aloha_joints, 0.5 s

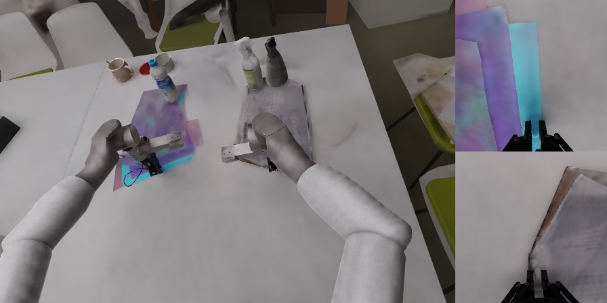R joints 70 23 -85 -56 -7 32 62, 577 -165 24, 21 0 -98, 98 -2 21, 9. L joints -73 18 88 -34 -2 30 -67, 598 246 14, 9 2 -100, -96 -27 -9, 9. Camera 127 -216 853, 51 21 -83, 2 -97 -23
[-1.277, 0.311, 1.531, -0.596, -0.030, 0.527, -1.173, 0.13, 1.218, 0.404, -1.478, -0.970, -0.113, 0.551, 1.091, 0.13]

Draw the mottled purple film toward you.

[-1.284, 0.350, 1.530, -0.673, -0.029, 0.564, -1.181, 0.00, 1.222, 0.431, -1.479, -1.024, -0.114, 0.578, 1.104, 0.00]
